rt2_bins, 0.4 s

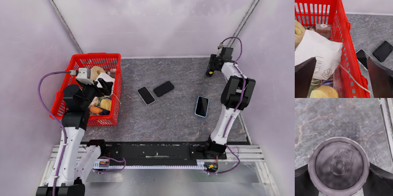R 576 -438 91, 73 -17 -66, -22 -98 0, 56. L 300 262 294, 96 -23 -15, -20 -96 20, 84. Camera -109 17 851, 49 3 -87, 1 -100 -3

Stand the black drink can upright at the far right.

0 128 128 127 128 128 129 117 128 128 128 128 128 128 0
